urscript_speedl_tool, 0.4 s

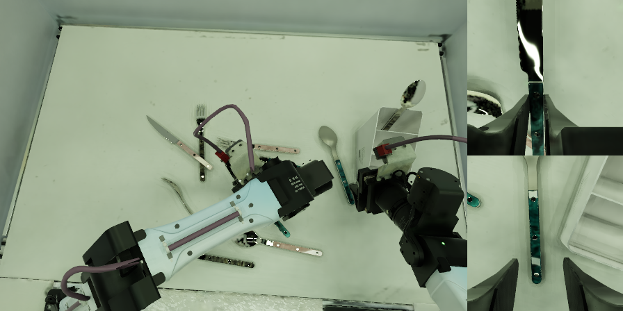R 287 666 129, -16 69 70, 97 0 23, 40. L 56 682 91, -21 94 26, 77 0 64, 12. Camera 749, -1 96 28, 100 1 0

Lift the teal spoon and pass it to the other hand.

speedl(in_tool([-0.009, -0.015, 0.015, 0.03, -0.11, -0.03]), a=5) # right
rq_move(138) # right
speedl(in_tool([0.000, 0.000, 0.000, 0.00, 0.00, 0.00]), a=5) # left
rq_move(255) # left
